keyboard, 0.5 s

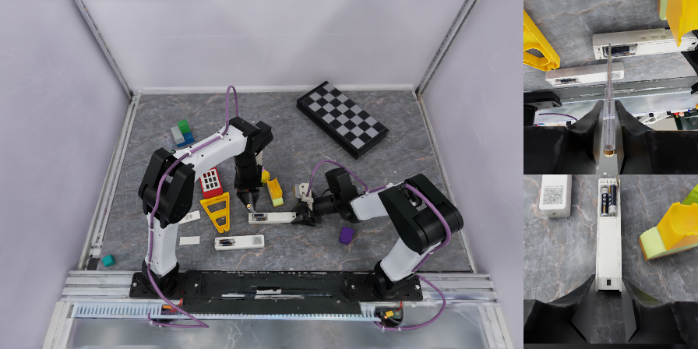R 73 931 369, -90 44 -1, -1 0 100, 29. L -53 851 376, 9 95 -30, 99 -10 -2, 13. Camera 953, -2 87 49, 100 3 0

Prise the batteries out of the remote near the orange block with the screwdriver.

R> x11 L> x13
